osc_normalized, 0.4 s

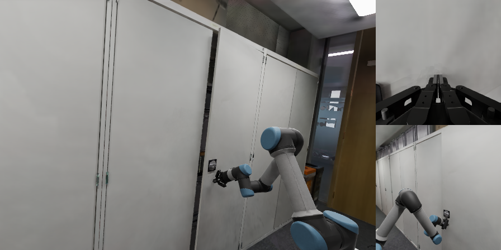R 718 -2 125, 82 6 -57, -57 -4 -82, 1. Camera -175 969 638, 80 -60 -9, -59 -80 10

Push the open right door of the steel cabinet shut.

[0.060, 0.006, 0.004, 0.000, -0.002, -0.019, 1.00]
